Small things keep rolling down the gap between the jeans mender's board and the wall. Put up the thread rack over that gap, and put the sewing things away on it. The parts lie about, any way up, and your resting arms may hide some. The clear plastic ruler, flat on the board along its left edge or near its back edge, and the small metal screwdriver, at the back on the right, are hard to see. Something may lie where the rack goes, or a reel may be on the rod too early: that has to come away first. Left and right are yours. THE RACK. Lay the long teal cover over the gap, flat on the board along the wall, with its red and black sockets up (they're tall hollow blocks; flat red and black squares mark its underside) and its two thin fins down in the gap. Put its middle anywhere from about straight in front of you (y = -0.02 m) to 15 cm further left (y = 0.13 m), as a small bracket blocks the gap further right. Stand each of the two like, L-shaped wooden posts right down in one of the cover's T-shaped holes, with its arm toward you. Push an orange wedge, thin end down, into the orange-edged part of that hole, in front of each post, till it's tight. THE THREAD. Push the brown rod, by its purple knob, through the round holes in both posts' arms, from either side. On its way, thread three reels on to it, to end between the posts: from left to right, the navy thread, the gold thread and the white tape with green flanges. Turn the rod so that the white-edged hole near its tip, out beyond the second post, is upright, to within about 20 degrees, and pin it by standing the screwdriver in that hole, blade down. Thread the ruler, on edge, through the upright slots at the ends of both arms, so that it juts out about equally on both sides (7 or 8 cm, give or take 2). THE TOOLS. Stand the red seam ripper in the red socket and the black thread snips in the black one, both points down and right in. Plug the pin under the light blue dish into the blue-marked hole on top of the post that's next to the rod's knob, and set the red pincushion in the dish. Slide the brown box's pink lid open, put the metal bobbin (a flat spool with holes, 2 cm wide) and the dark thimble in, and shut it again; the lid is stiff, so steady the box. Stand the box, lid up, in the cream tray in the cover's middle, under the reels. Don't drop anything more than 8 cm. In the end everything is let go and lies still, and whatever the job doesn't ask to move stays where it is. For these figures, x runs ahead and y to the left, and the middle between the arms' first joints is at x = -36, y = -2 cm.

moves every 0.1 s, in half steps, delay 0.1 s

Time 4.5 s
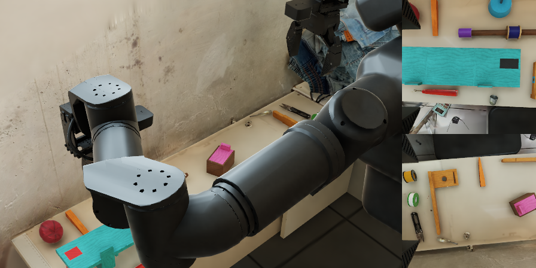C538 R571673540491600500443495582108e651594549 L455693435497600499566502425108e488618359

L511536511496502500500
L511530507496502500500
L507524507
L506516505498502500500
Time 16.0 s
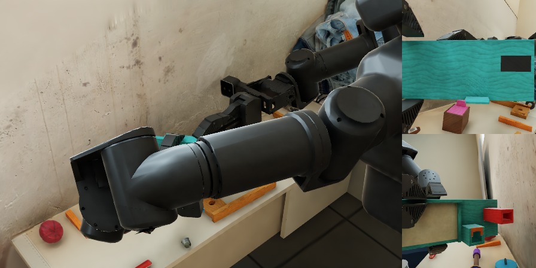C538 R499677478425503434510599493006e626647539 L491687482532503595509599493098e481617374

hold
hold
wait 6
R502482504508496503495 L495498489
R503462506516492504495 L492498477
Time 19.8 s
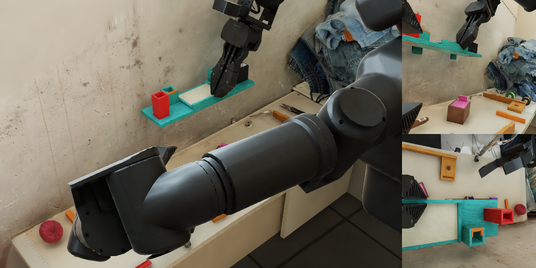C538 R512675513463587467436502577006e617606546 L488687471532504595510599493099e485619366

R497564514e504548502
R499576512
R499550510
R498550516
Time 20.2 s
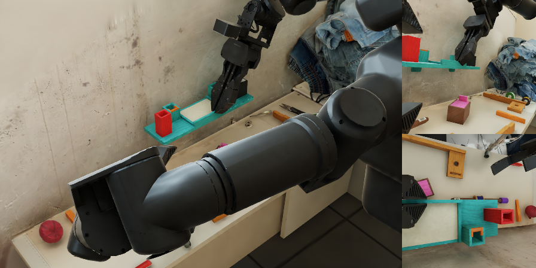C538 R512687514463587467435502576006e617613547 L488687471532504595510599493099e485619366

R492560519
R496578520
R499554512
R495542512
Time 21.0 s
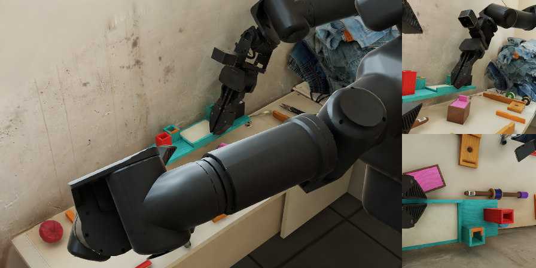C538 R511705518463587467435501576006e616622545 L488687471532504595510599493099e485619366

R493516507
R491512509
R489512511
R491514511
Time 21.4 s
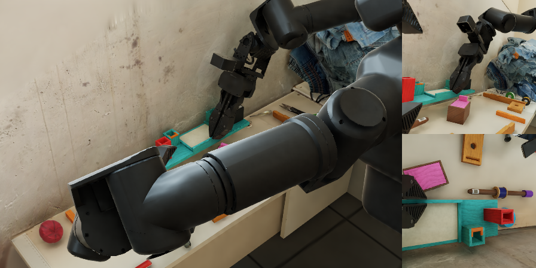C538 R510709519463587467436501576006e616625545 L488687471532504595510599493099e485619366

R493514509
R493514511
R493514511
R495508510
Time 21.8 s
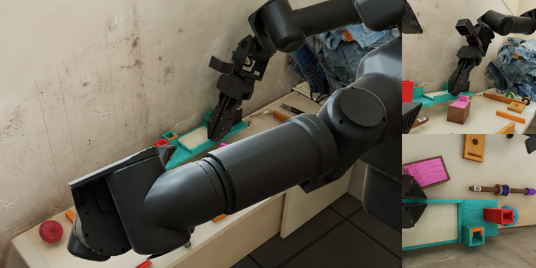C538 R510711520463587467436501576006e615626544 L488687471532504595510599493099e485619366

R495504506
R495500506
R495500506
R495500506
R495500506
R495500506
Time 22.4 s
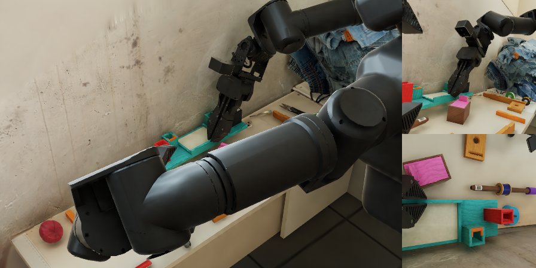C538 R509712520462587467436501577006e615626544 L488687471532504595510599493099e485619366

hold
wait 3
R502502502
R502502504
R501510506
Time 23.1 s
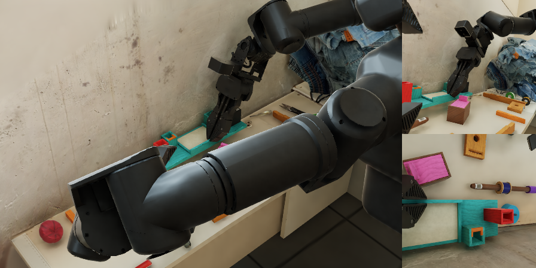C538 R509712521462587468436500577006e615627544 L488687471532504595510599493099e485619366

R501520506
R502526502
R500524498
R500518498
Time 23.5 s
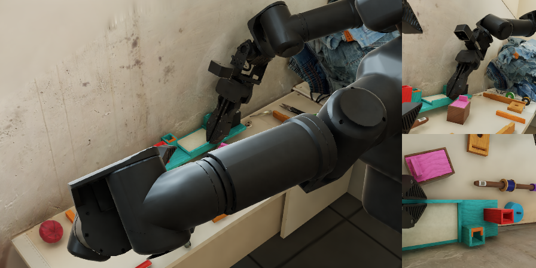C538 R509715522462587468436500577006e614628543 L488687471532504595510599493099e485619366

R500516502
R498514502
R498516502
R500516502
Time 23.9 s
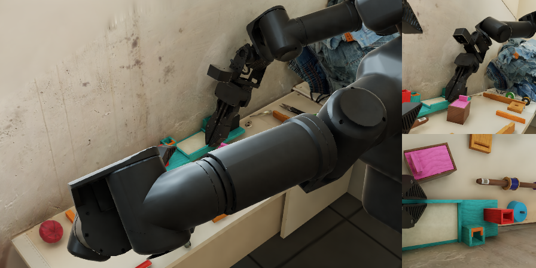C538 R508719523462587468436500577006e613630543 L488687471532504595510599493099e485619366

R500516502
R500510500
hold
hold
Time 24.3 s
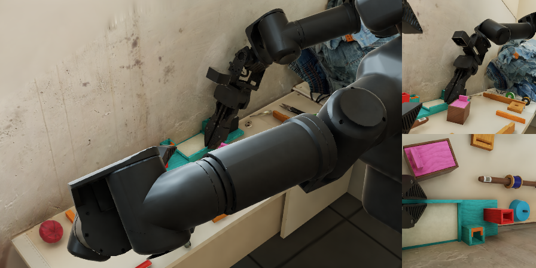C538 R508720523462587468436500577006e613630542 L488687471532504595510599493099e485619366

hold
R502502500500500498516
R502502500500500500516
R502502500500500500513
R502502502500500498506
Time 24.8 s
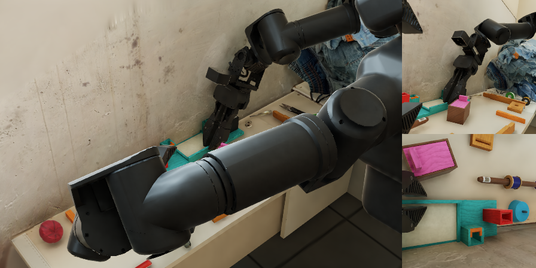C538 R508720523462586468436500577019e612631542 L488687471532504595510599493099e485619366

hold
hold
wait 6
R504482502 L509506513491496491500
R508464505 L520514524481492484500
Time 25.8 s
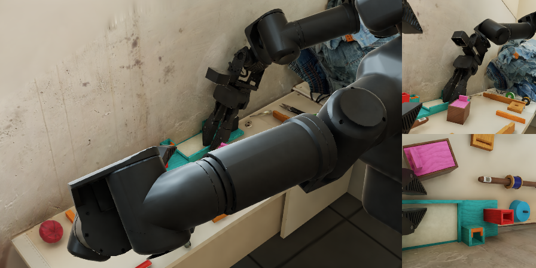C538 R508720523462587468436501577021e613630542 L488688471532505595511599491099e485619366

R509440507 L529516529478492478493
R509428509 L527516529474490475493
R503450506 L519512514483494486494
R504462500500506502500 L517506514485494484494
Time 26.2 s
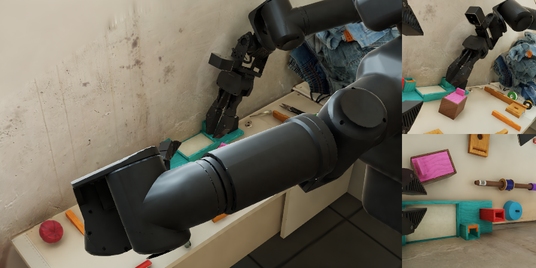C538 R510709525462587468436500577021e616625545 L492691477527516595526594477092e485619366

R513464495500514502500 L516516520476490478500
R511466489500526502508 L524514524474490475495
R512478481498534502508 L524514522474488475500
R513488473498534502511 L522514522474488475495
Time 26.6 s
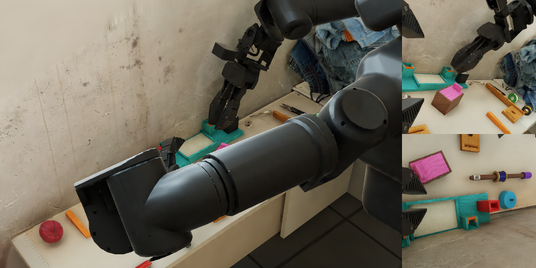C538 R512704524457587476451499587026e619625546 L495694482523530593544582463088e485618365

R513492475498536500507e513548491 L522512522472490475500
R511492475498536500508e507556487 L522512522472490475494
R507492471496534502505 L524510522474490475500
R509492473496534502507 L526514521474490475494
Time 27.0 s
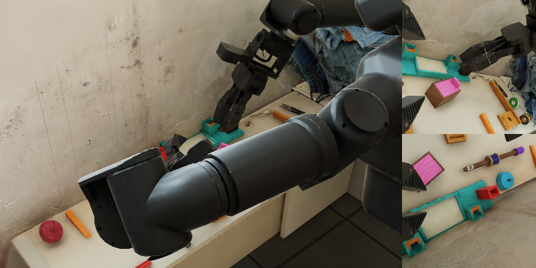C538 R514702521452587490477499597035e621633544 L499697486522544587562563453082e484617366

R508494477496536502505 L524514521472490475500
R509496475496536502508 L524512521472490475500
R509496475498534502506 L524510524472492475500
R511494475498534502500 L526514525472492475500
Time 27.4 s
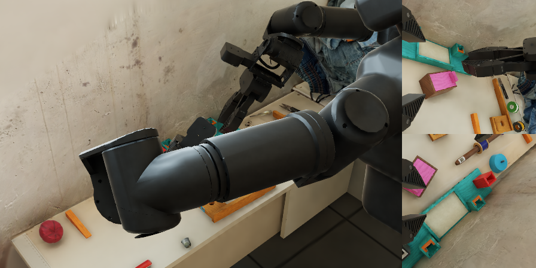C538 R516701519450587503504499600043e622641541 L502700491524556579576540448079e481613374

R511494475498536502500 L526516523472490477500
R511496473496536500500 L528518521472490475500
R513496471496534500500 L530516525472492475500
R511496475498530502500e497538474 L522524524476492479500
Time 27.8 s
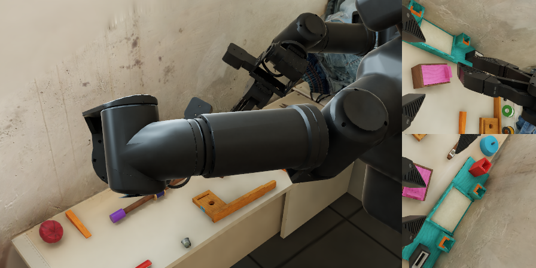C538 R518700516453586517531499595044e621648537 L508703496530566569585514449079e478608385

R511496475498524502500e496530480 L516526520481494484500
R508498477496520500500 L513526511483496486500
R506498482498512500500 L509518507489496491500
R503506486498506500500 L505516507
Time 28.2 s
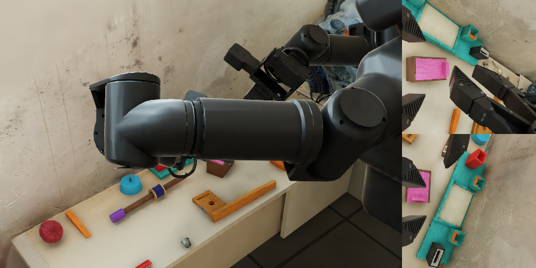C538 R520699513455586523544499590044e621652534 L510706499534570563588501452079e477607394

R501510492e501490508 L504516504
R500512496500504500500e501484512 L504516504
R502510502 L506514505
R502510498 L506514505
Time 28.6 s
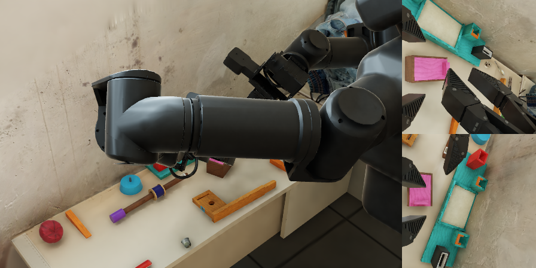C538 R520701511456586524547500588044e620652534 L511710500534571562588500452079e477608397

R502510498498502500500 L504512504
R502506500 L502508502
R502504500e499492506 L502504500
Re499490506
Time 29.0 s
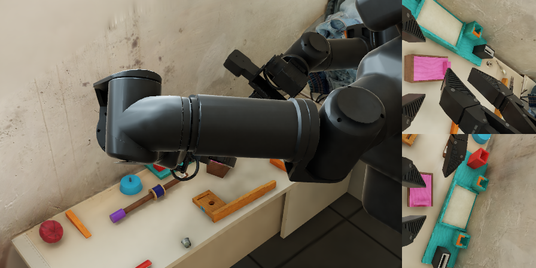C538 R519702511456587523548501588044e620652535 L511711501534571562588500452079e477609399

hold
hold
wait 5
R496514502500500500491 L504516504
R493526505500500502491 L507530509
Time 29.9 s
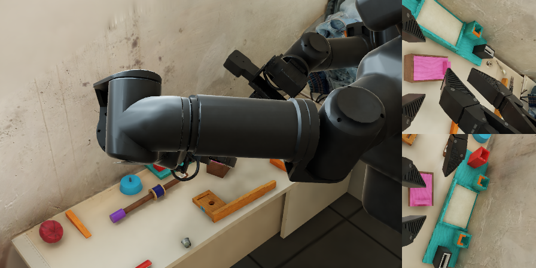C538 R519702511455586523547501588043e620651535 L512712502534570562588500452079e477610400

R497524506502502500493 L506526505
R500524504500502498494 L504522504
R496522504e498494504 L501520506
R498520504e497492506 L504522504
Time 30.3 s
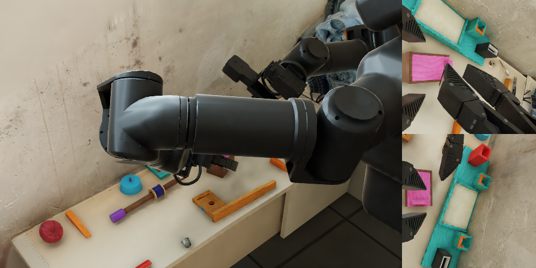C538 R518707512456587523548501588034e620652535 L513717503534570562588500452079e477612403

R497514506 L502518504
R497514508 L502514504
R497514506 L502514504
R498514504 L502514504
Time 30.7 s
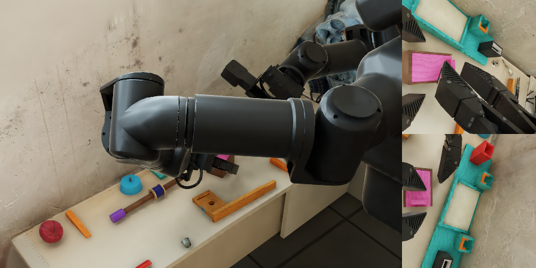C538 R518710513455586524548501588033e620651535 L513720504534570562588500452079e477615406

R496516502 L502514504
R498512502 L500508504
R500506500500500500467 L500504502500500500460
R500502500502500500467 L500500500500500500460
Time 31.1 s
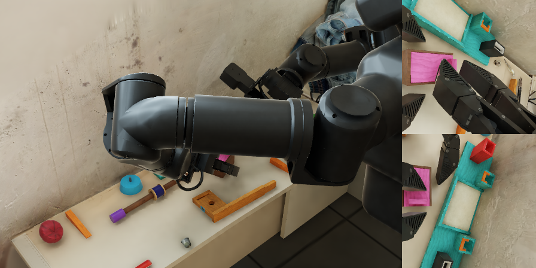C538 R517711513455586524548501588024e620651535 L514722505534570562588500452071e477616407

R500502500502500500477 L500500500500500500460
R500502500500500500494e500492504 L498500500500500500476
R500502500500500500494e498492504 L500500498500500500481
R500502498500500500494 L500500498500500500481
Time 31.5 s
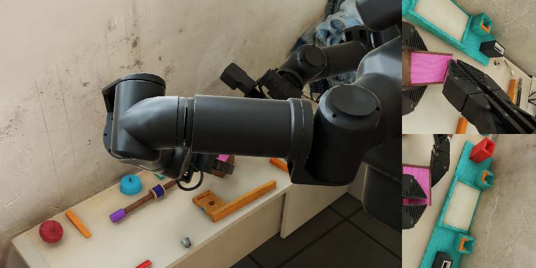C538 R517711513455586524548500588008e620651535 L514722505534570562588500452048e477616407

L500500500500500500481
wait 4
R507502511
R512502521
R517502532
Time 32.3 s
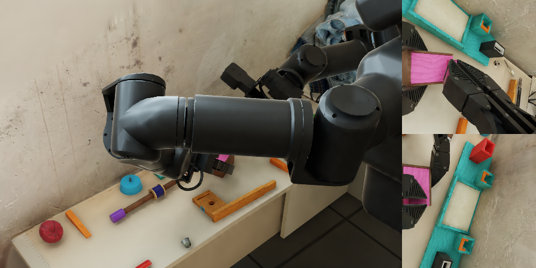C538 R518711514454586523548502588008e621650536 L514722505534570562588500452048e477616407

R518502536
R515502528
R514502525
R514502525
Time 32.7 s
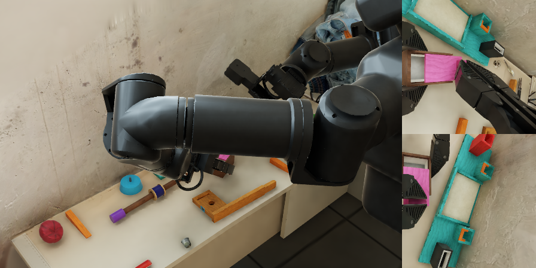C538 R520711518454586523548502588008e625649538 L514722505534570562588500452048e477616407

R514502525
R510502519
R510502519
R512502521
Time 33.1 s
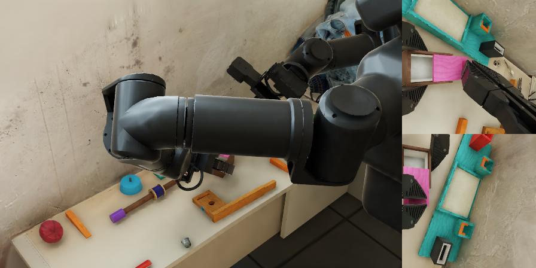C538 R521711520454586523548502588008e627648539 L514722505534570562588500452048e477616407

R512502523
R512502521
R509500515
R507500511
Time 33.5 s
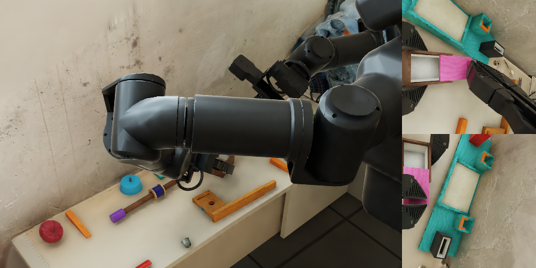C538 R523711523454586523548502588008e628648539 L514722505534570562588500452048e477616407

R505502509
R505502509
R503500508
R503500508
R503502506
R504502504
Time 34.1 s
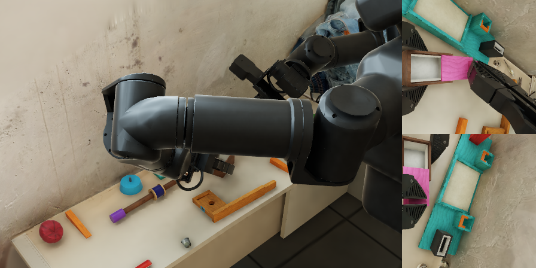C538 R523711523455586524548501588008e628647539 L514722505534570562588500452048e477616407

R502502504
hold
hold
R502502502500500500520
R500500502500500500520
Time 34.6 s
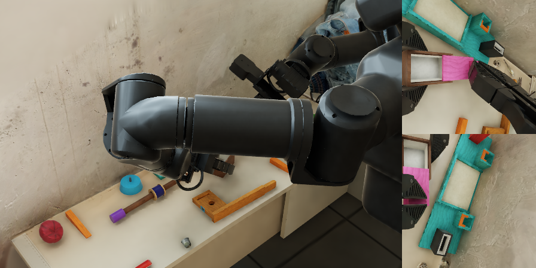C538 R523712524455586524548501588010e629647540 L514722505534570562588500452048e477616407

R500500500500500500516
R495496493500498502507
R495496493
R497496494
